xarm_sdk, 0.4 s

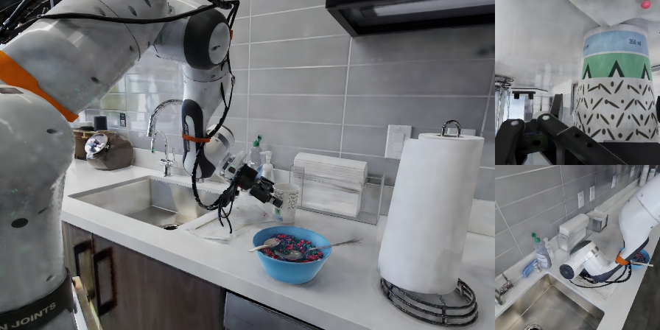R 662 159 67, 53 -71 -47, 80 60 -1, 88. Camera 20 -437 370, 62 76 -21, 78 -63 3
arm.set_servo_cartesian([662.5, 159.3, 67.3, -178.5, 62.2, 128.5])
arm.set_gripper_position(850)

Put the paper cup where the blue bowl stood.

arm.set_servo_cartesian([679.4, 151.9, 62.5, -179.5, 61.8, 128.9])
arm.set_gripper_position(783)
